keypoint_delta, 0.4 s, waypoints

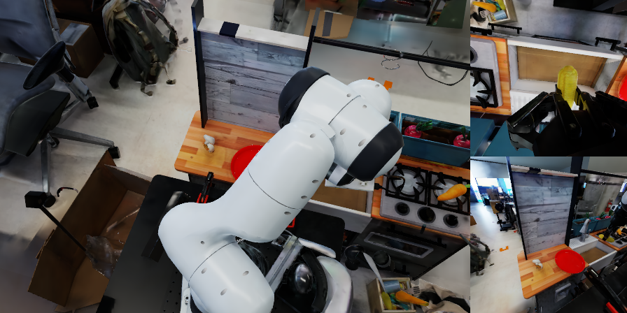R 333 1146 626, 5 99 15, -99 2 13, 26. Camera 1265, 0 85 52, 100 0 0

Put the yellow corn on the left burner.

R677513507472501506523499503
